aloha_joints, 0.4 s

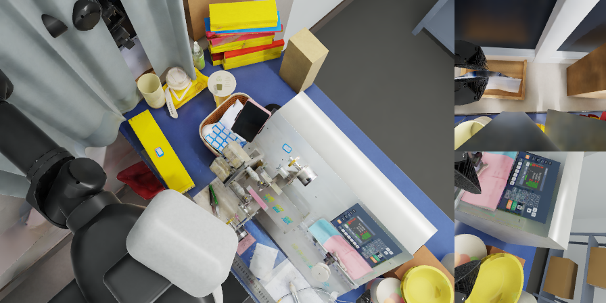R joints 3 -6 -46 -129 33 48 92, 382 -441 201, 75 31 -58, 37 -93 -1, 92. L joints 133 79 133 -97 90 69 5, 349 639 220, 28 22 -94, 0 -97 -23, 8. Camera 151 -57 1193, 18 20 -96, 74 -67 0
[2.322, 1.374, 2.324, -1.694, 1.565, 1.211, 0.089, 0.09, 0.046, -0.111, -0.802, -2.248, 0.568, 0.830, 1.610, 1.00]

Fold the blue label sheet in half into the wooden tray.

[2.359, 1.404, 2.292, -1.642, 1.450, 1.147, 0.046, 0.00, 0.046, -0.111, -0.802, -2.248, 0.568, 0.830, 1.610, 1.00]
